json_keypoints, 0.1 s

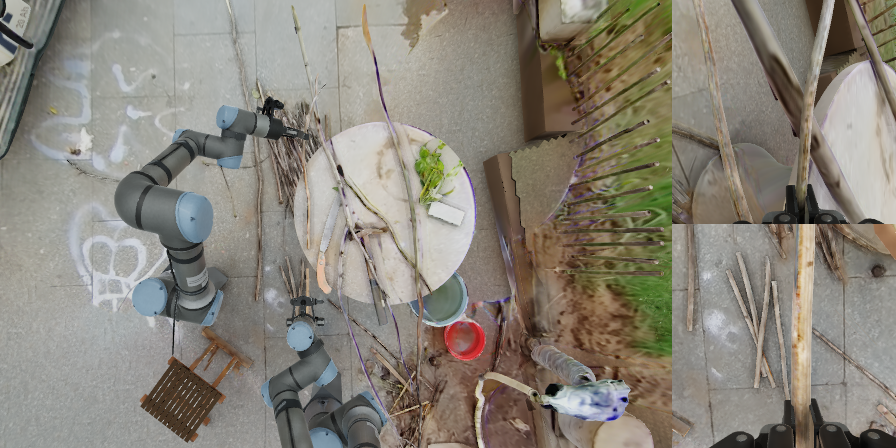R 227 -75 9, 0 0 -100, 65 -76 0, 12. L 722 351 37, 47 -61 -64, 19 -64 75, 8. Camera 487 10 1507, 4 4 -100, 64 -77 0
{"right": {"points": [227.0, -74.6, 129.1, 216.4, -62.4, 9.1, 237.3, -87.0, 9.1]}, "left": {"points": [665.0, 424.1, 114.0, 724.2, 342.5, 47.4, 718.9, 360.1, 26.8]}}

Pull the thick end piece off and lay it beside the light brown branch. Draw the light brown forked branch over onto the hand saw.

{"right": {"points": [224.8, -76.4, 130.2, 218.6, -68.4, 10.2, 231.6, -83.6, 10.2]}, "left": {"points": [665.0, 424.1, 114.0, 723.5, 345.0, 44.6, 719.6, 357.7, 29.7]}}
